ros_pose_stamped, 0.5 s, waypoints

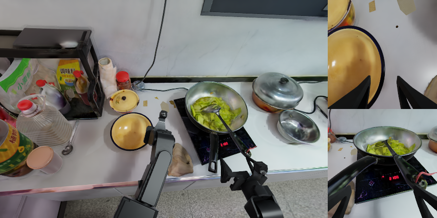R 448 -227 189, 94 1 -34, 1 -100 0, 99. L 607 60 104, 56 14 -82, -14 -96 -26, 41. Camera 312 88 736, 56 -11 -82, -8 -99 8
right_pose: {position: {x: 0.4476, y: -0.2271, z: 0.1893}, orientation: {x: -0.819, y: -0.004, z: -0.574, w: 0.002}}
right_gripper: {position: 0.0987}
left_pose: {position: {x: 0.6072, y: 0.0604, z: 0.1045}, orientation: {x: -0.947, y: 0.103, z: -0.285, w: 0.104}}
left_gripper: {position: 0.0410}

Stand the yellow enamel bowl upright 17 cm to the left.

left_pose: {position: {x: 0.6291, y: 0.0702, z: 0.0762}, orientation: {x: -0.949, y: 0.103, z: -0.279, w: 0.106}}
left_gripper: {position: 0.0315}
